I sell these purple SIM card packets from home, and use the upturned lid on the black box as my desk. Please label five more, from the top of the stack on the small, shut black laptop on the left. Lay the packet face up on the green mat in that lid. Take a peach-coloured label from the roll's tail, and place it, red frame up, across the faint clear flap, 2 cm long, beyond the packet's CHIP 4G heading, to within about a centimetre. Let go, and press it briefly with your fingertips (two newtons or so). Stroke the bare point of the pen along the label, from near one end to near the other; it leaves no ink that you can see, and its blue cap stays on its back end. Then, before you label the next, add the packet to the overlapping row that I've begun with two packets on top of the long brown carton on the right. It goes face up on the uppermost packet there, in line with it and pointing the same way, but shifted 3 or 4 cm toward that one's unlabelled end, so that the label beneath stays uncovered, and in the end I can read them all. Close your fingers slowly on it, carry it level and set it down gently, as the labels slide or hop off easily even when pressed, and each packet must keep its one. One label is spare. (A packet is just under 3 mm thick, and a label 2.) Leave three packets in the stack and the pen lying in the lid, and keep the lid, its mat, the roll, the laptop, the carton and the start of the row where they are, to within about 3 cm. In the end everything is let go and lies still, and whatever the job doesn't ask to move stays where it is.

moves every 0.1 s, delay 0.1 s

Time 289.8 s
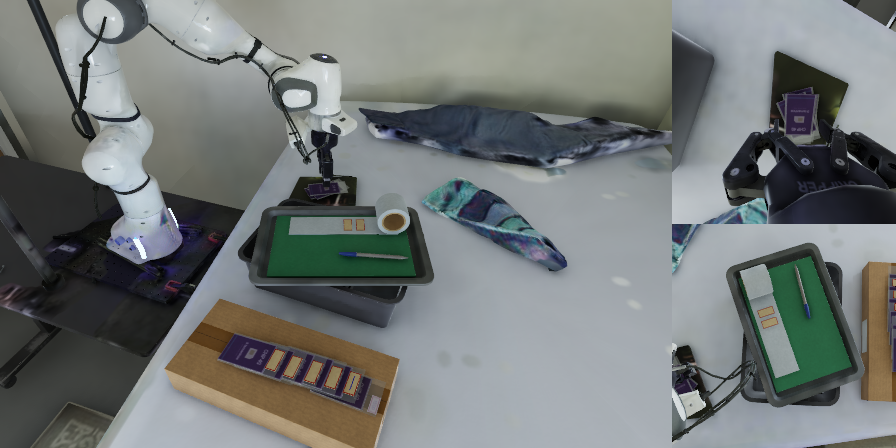C540 R492662496498600499484501599069e387543478

R509517505
R508515505
R508514505
R507512505
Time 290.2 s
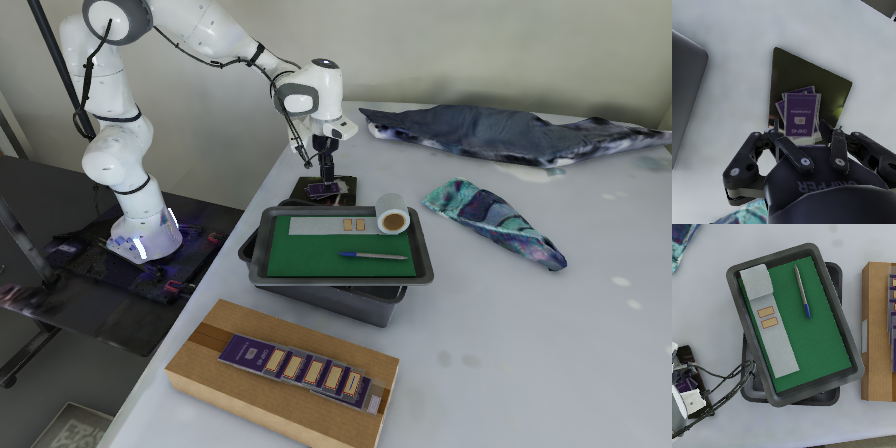C540 R493665497498600499484500599069e389543478

R507511505
R507509504
R506508504
R506508504
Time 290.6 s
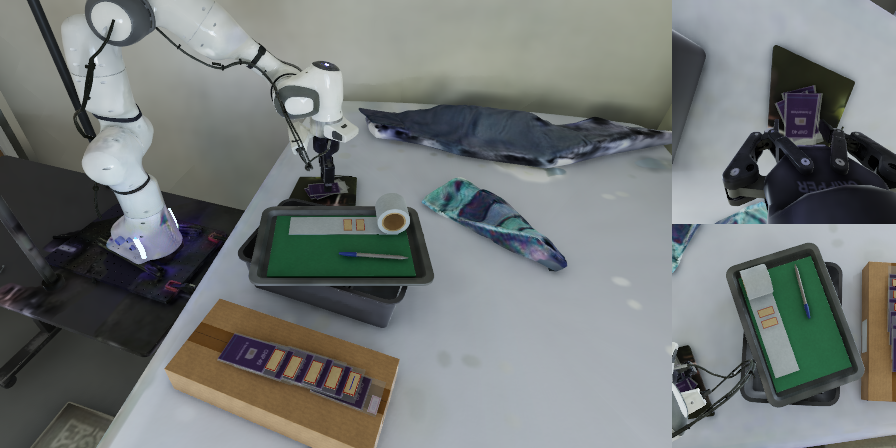C540 R493666497498600499484500599069e390544478

R506508504
R506508504
R504508504
R502507503
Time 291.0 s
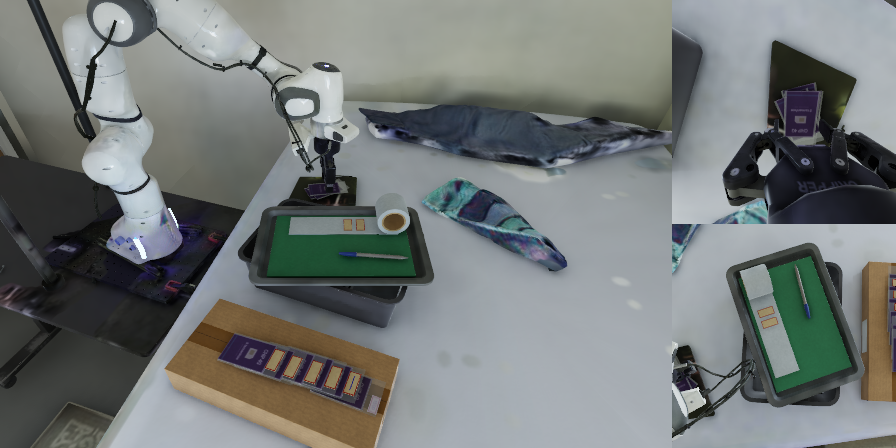C540 R494667497499600500484500599069e391544478

R501504501
R500503499
R499502498
R499502498
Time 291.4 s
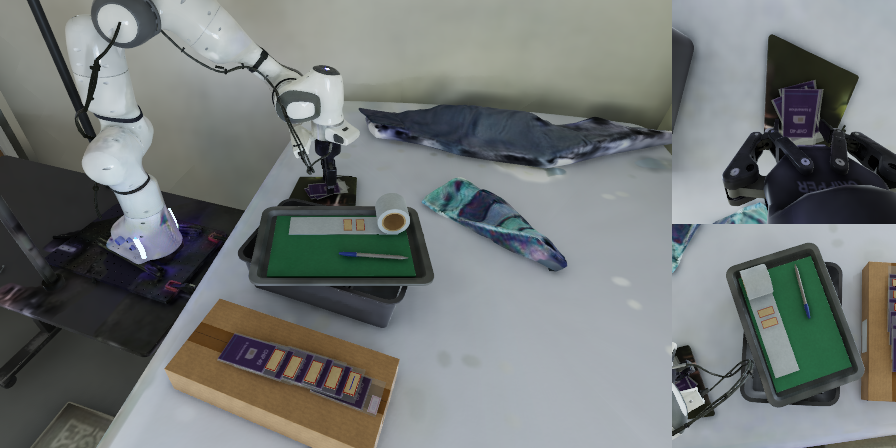C540 R495669498500600500484500599069e392545478

R499503499
R499503499
R499503499
R499503498
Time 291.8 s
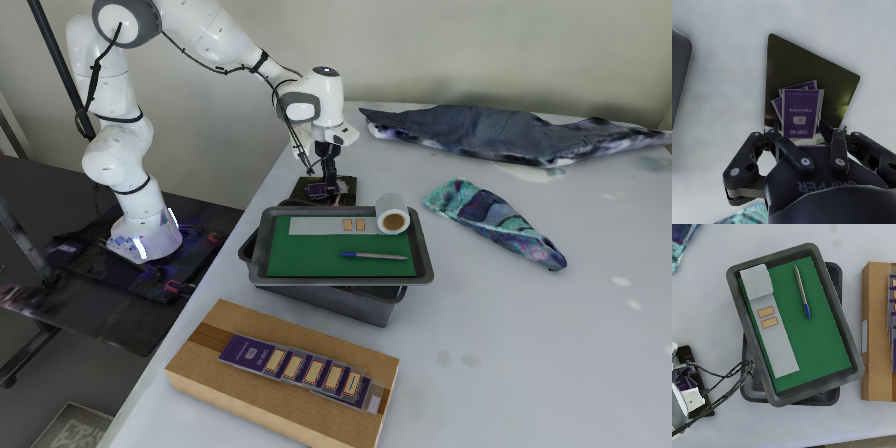C540 R495670498500600500484500599069e393545478

R499502498
R499501498
R499501498
hold
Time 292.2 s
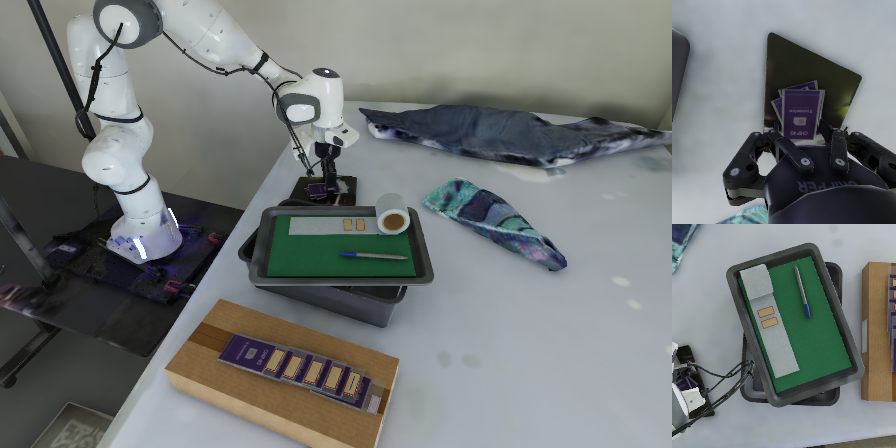C540 R495670498500600500484500599069e393545478

hold
hold
hold
hold
hold
R500499500
R500498500
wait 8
R499499500500500500471
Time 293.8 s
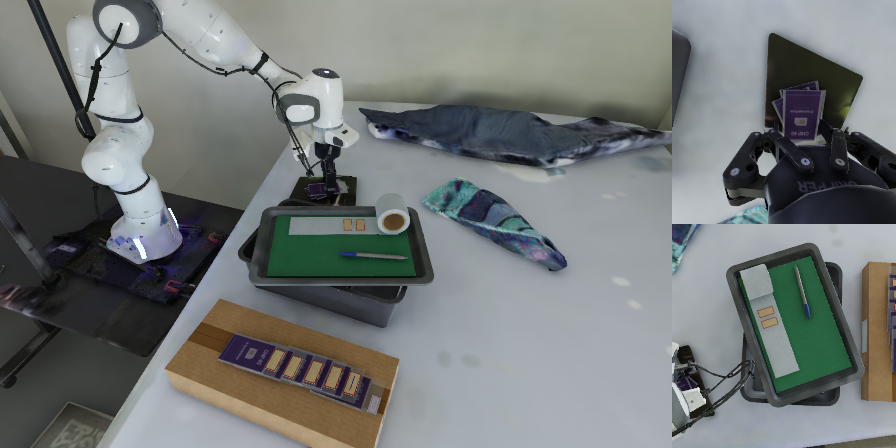C540 R495670498500600500484500599069e393545478

R499500500500500500471
R499500500500500500474
R499500500500500500484
R499500500500500500485
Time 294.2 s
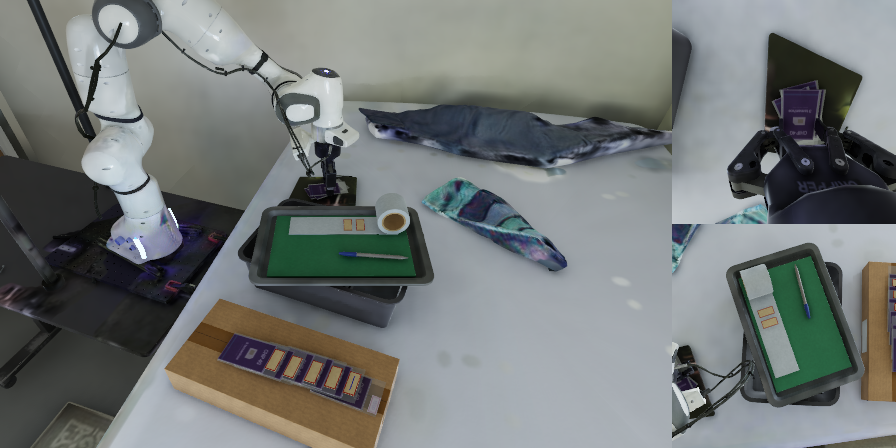C540 R495670498500600500484500599056e393545478

R499500500500500500485
R499500500500500500485
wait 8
R500496500
R500491500
R500483500
R499477500
R497469492
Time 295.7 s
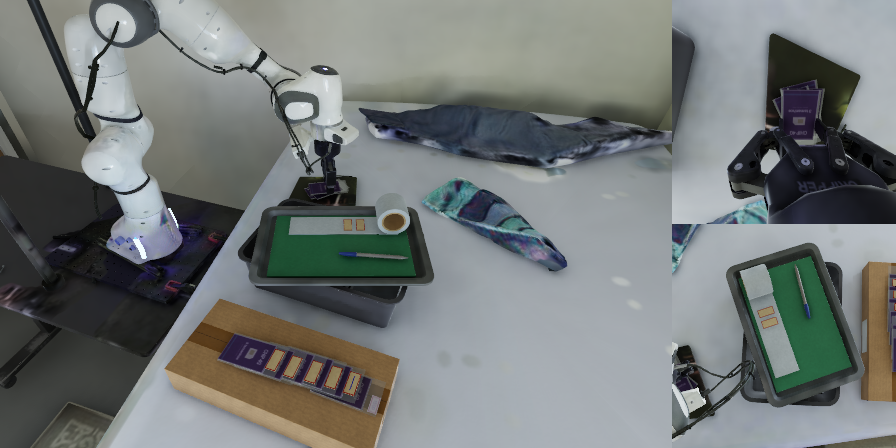C540 R495668498501600500484500599056e391544478

R495464484
R494453471500501502490
R494445462
R494443453501502502490
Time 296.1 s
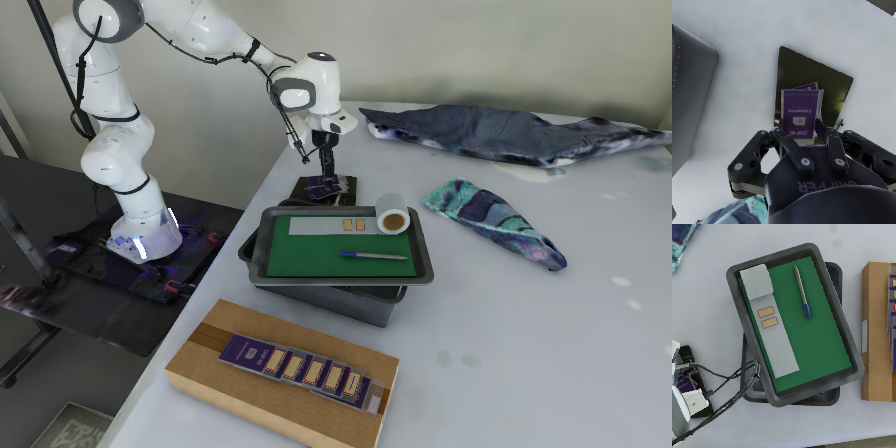C540 R494658492502600498486502599056e384542477

R493445448502502502490
R493458449503501502490
R493471453503501503490
R494481457503501503490
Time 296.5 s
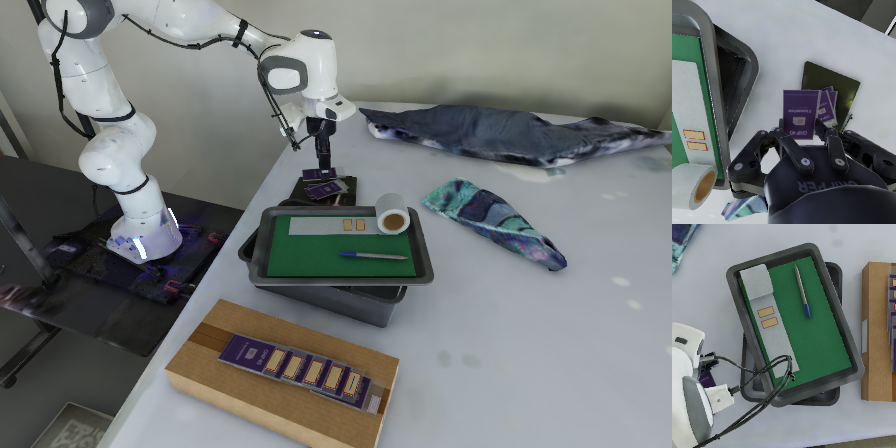C540 R492643476502600497489504599056e375540475

R496489474504500503490
R497493473504500502490
R497496470504500502490
R496496462504500502490
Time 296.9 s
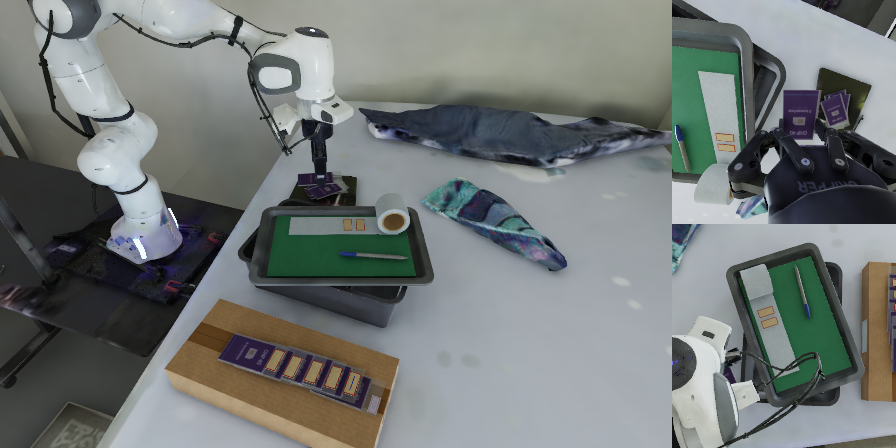C540 R490640464502600497491503600056e373540474

R497497471503500502490
R496497469503500502490
R496497468503500502490
R496497461503500502490
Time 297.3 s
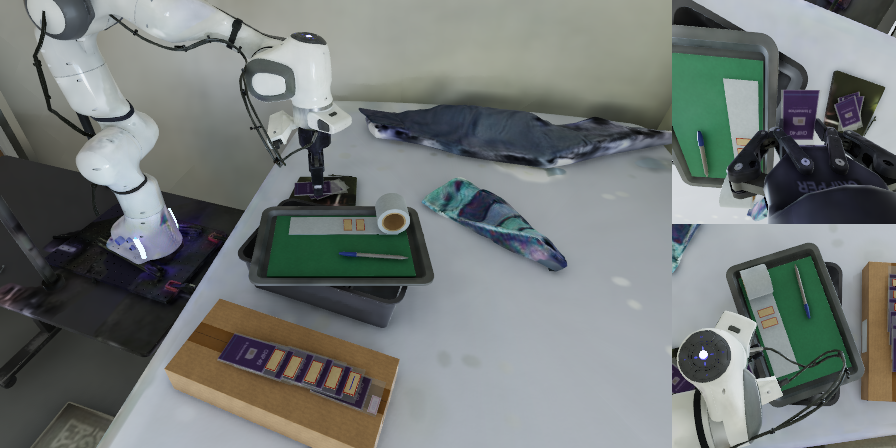C540 R489640453502600497493503600056e372540472

R497497469503500502490
R498497467503500502490
R498497465503500502490
R498497459503500502490
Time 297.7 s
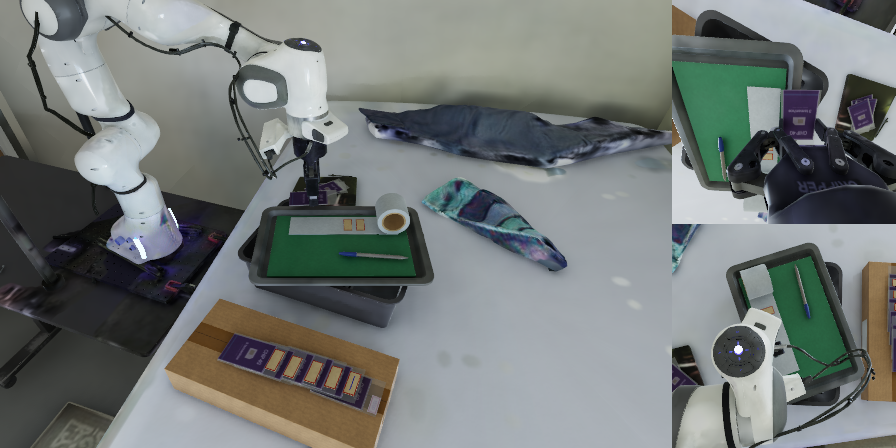C540 R487639443502600498495503600056e372540471

R500498468503500502490
R501499466502500502490
R502500464502500502490
R502500457502500503490
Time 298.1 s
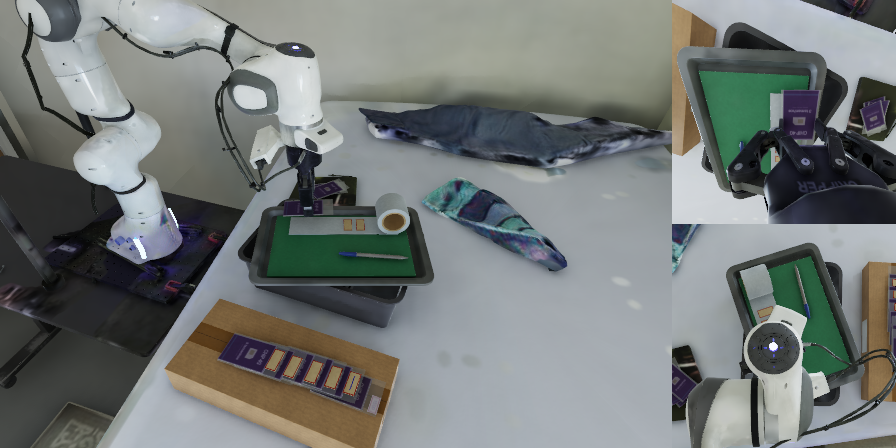C540 R484639432502600498497502600056e372540470

R503500465502500503490
R503501462502500503490
R503501461502500502490
R502501455503500502490
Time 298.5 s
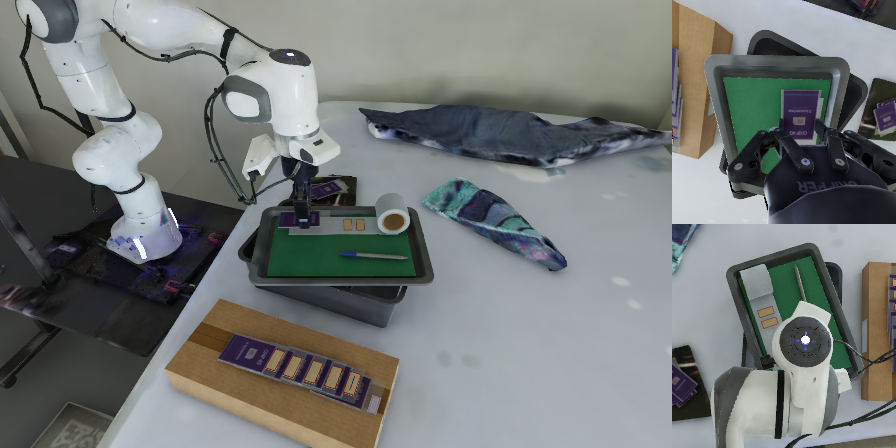C540 R483639421502600498499502600056e374540468

R503501465503499502490
R504501466503500502490
R505501470503500502490
R506501472503500502490
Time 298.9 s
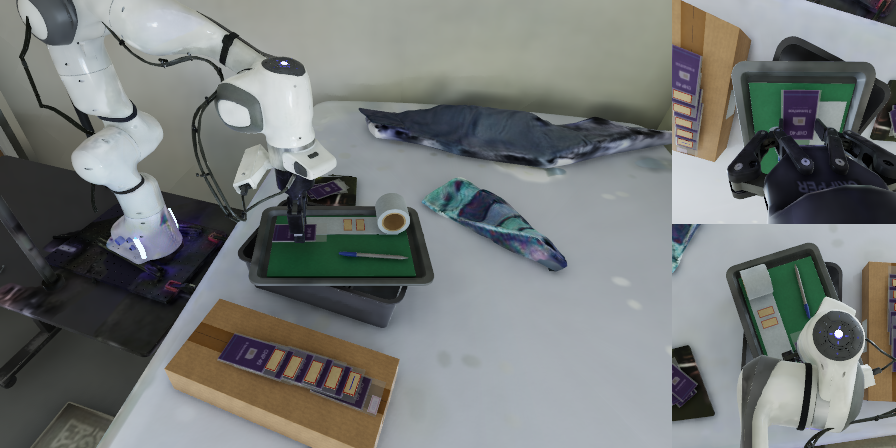C540 R481639410502600497500503600056e377541466

R506506480503499502490
R507511489504499502490
R508513496504498502490
R509512498504498501490
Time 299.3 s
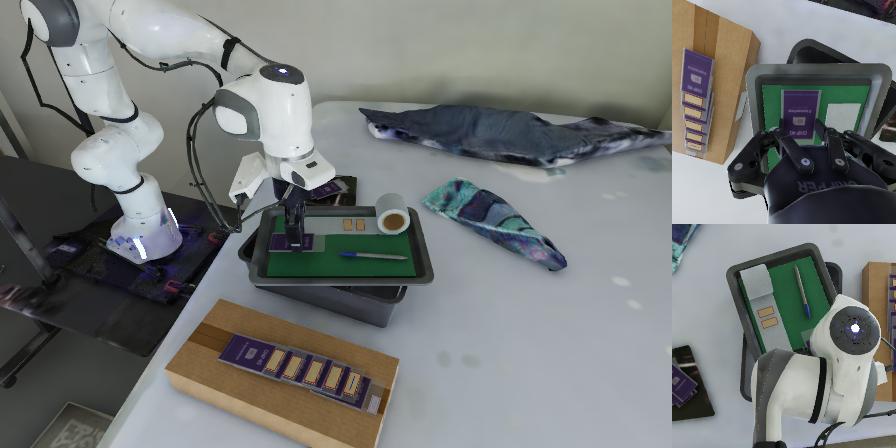C540 R480640404501600497501503600056e379541465

R510510498503499500490
R510508498503499499490
R511506498503499499490
R511506498503499499490
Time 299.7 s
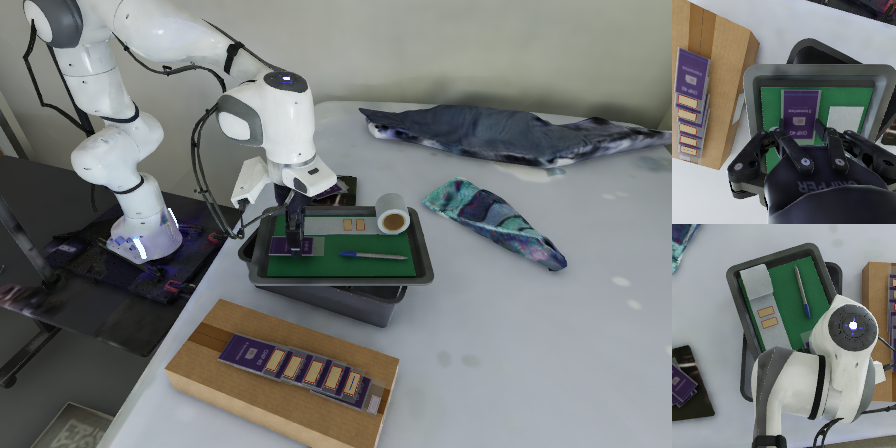C540 R480642404499600498500502600056e380542464

R511505498503499499490
R511505497503499498490
R511505497502499498490
R511504497502499498490
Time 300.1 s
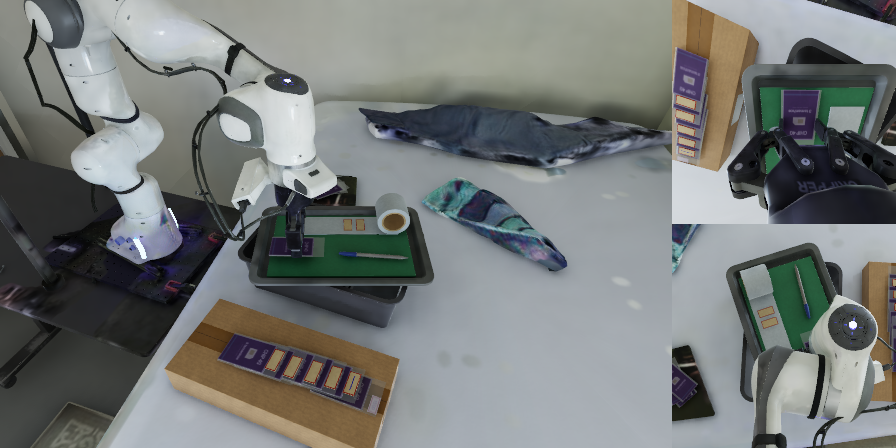C540 R480643404499600498501502600056e381542464

R510505497502499498490
R510505497502499499490
R510505498503499499490
R510506498503499499490
R510507498502499498490
R509508496
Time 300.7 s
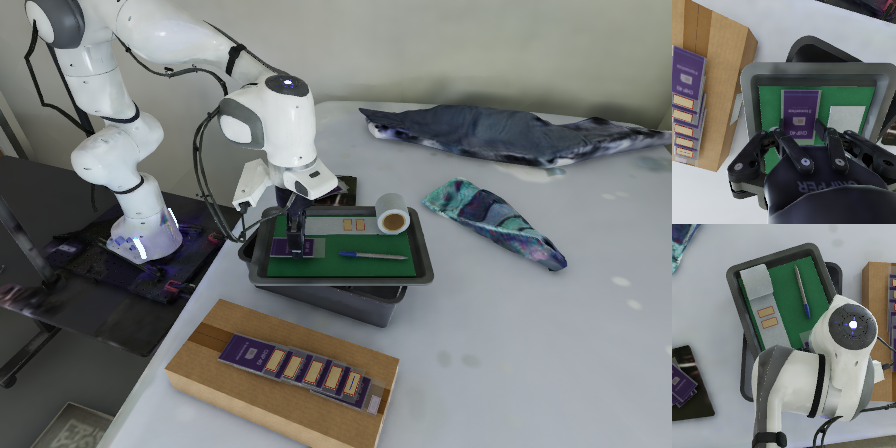C540 R480644405499600498500502600056e381542464

R508508497
R507508498
R506508498
R506508499
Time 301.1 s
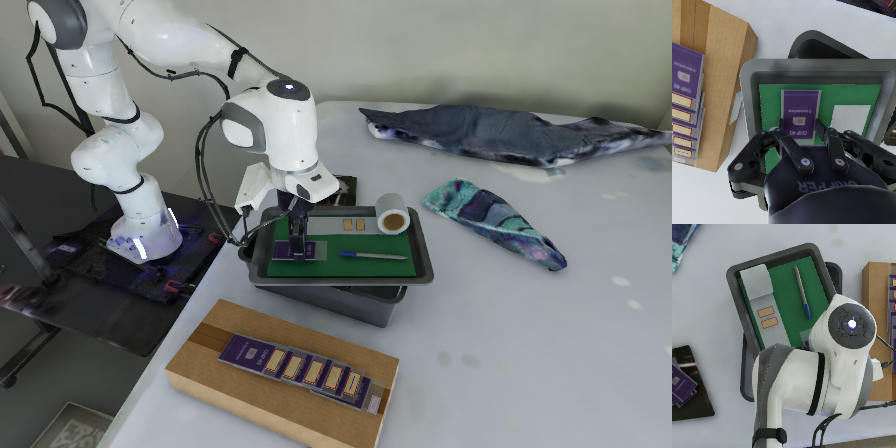C540 R481646404499600498500502600056e382542463

R505506499
R505505499
R504504499
R504503499
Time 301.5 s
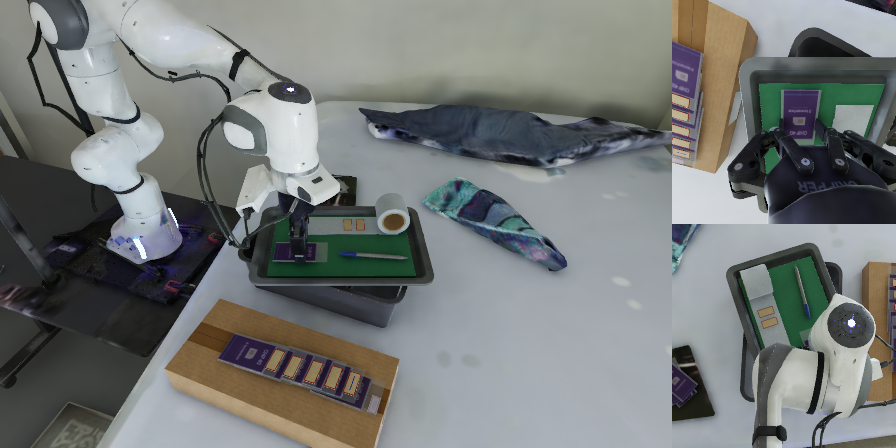C540 R482646404499600498500502600056e383542463

R504503499
R504503499
R503502500
R503501501
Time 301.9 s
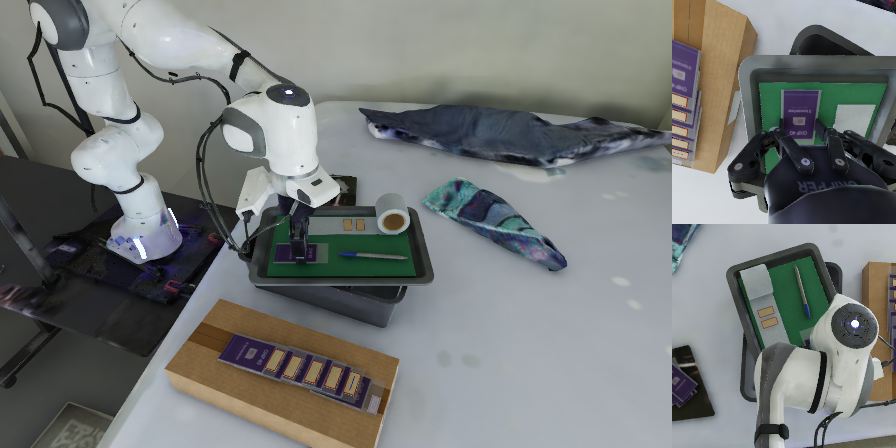C540 R482647403500600499500501600056e383542463

R503501501
R503501501
R501500500500500501515
R500499500500500501515
